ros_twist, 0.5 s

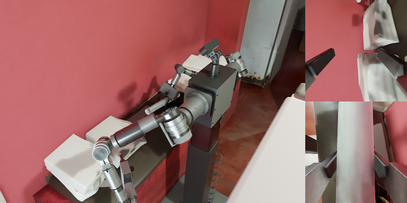R 459 -189 189, 21 47 -86, 98 -14 16, 49. L 285 492 227, 81 -59 -2, -2 0 -100, 79. Camera -504 1268 1400, 49 -67 -56, -81 -59 0

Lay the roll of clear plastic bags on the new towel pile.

right_twist: {linear: {x: -0.023, y: 0.237, z: 0.116}, angular: {x: 0.00, y: -0.01, z: 0.42}}
right_gripper: {position: 0.006}
left_twist: {linear: {x: 0.077, y: -0.194, z: 0.056}, angular: {x: 0.01, y: -0.03, z: -0.78}}
left_gripper: {position: 0.080}
